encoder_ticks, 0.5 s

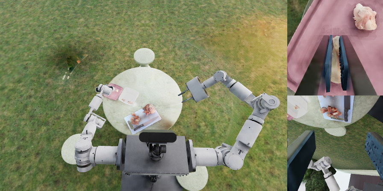R joints 23 59 -17 -73 -30 -72 -87, 435 -216 344, -13 68 -72, -88 -42 -24, 51. L joints -134 -80 124 -56 -17 67 -30, 684 447 35, 44 4 -90, 11 -99 1, 7. Camera -121 42 1355, 50 3 -87, 2 -100 -2
2314,2718,1858,1218,1702,1226,1058,51,527,1137,3456,1414,1856,2815,1709,7

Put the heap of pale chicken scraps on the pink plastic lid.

2314,2718,1858,1218,1702,1226,1058,50,528,1135,3457,1428,1854,2807,1712,22
